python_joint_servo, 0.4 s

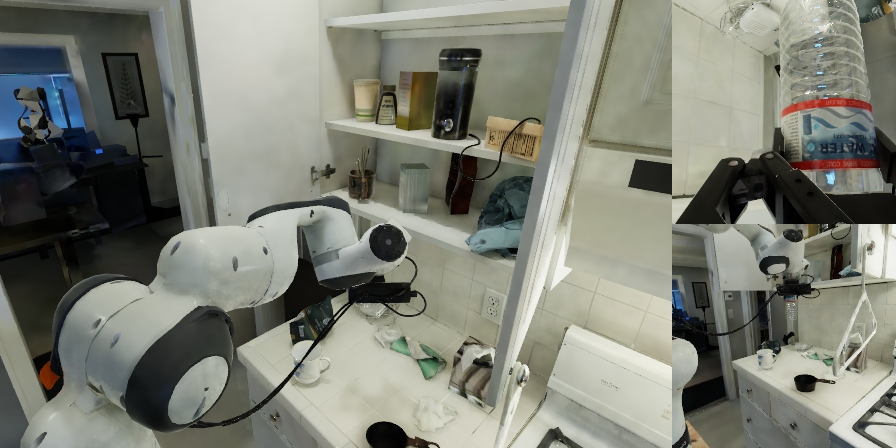R joints 24 -9 -19 -121 54 146 -75, 646 118 395, 59 55 -59, -68 73 1, 63. Camera -82 -394 895, 70 59 -39, 64 -77 0
arm.servo_j([0.418, -0.159, -0.325, -2.112, 0.948, 2.548, -1.313])
arm.gripper.move(0.063)

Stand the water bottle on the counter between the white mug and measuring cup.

arm.servo_j([0.441, -0.128, -0.475, -2.354, 1.262, 2.411, -1.915])
